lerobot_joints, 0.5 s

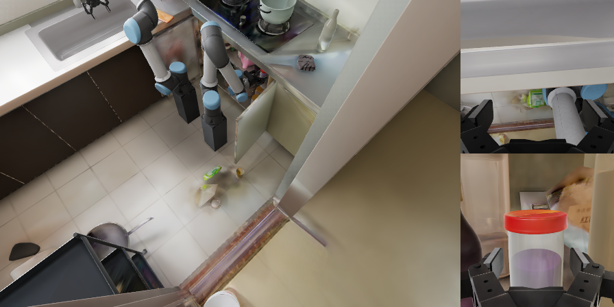R joints -31 -83 151 -66 65 -180, 486 -205 69, 99 -11 -1, -11 -99 0, 66. L joints -255 -76 39 -26 -86 17, -247 527 496, 5 -46 -89, 100 -4 8, 85. Camera -623 -1073 1486, 30 33 -89, 75 -66 0
{"right_j1.pos": -30.8, "right_j2.pos": -83.4, "right_j3.pos": 150.5, "right_j4.pos": -66.1, "right_j5.pos": 65.4, "right_j6.pos": -180.2, "right_grip.pos": 77, "left_j1.pos": -254.9, "left_j2.pos": -76.2, "left_j3.pos": 39.2, "left_j4.pos": -25.8, "left_j5.pos": -86.0, "left_j6.pos": 17.3, "left_grip.pos": 100}

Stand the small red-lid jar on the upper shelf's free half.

{"right_j1.pos": -47.1, "right_j2.pos": -88.6, "right_j3.pos": 154.7, "right_j4.pos": -62.6, "right_j5.pos": 37.9, "right_j6.pos": -181.1, "right_grip.pos": 77, "left_j1.pos": -254.9, "left_j2.pos": -76.2, "left_j3.pos": 39.2, "left_j4.pos": -25.8, "left_j5.pos": -86.0, "left_j6.pos": 17.3, "left_grip.pos": 100}
